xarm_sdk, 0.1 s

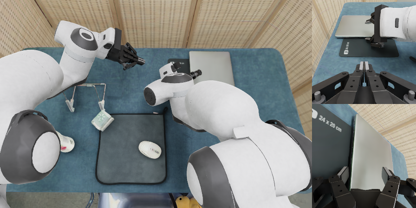R 716 -182 43, 60 -60 -53, 3 -65 76, 61. L 720 65 134, 5 -82 -58, -100 -6 0, 1. Camera 249 -10 845, 36 0 -93, 4 -100 2
right.set_servo_cartesian([715.8, -182.2, 43.1, 124.8, -21.7, 30.4])
right.set_gripper_position(609)
left.set_servo_cartesian([719.9, 65.3, 134.2, -179.9, -54.8, -86.7])
left.set_gripper_position(13)

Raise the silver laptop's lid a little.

right.set_servo_cartesian([713.2, -196.2, 45.1, 124.6, -21.5, 30.1])
left.set_servo_cartesian([717.9, 66.0, 135.0, -179.9, -54.9, -86.6])
left.set_gripper_position(4)
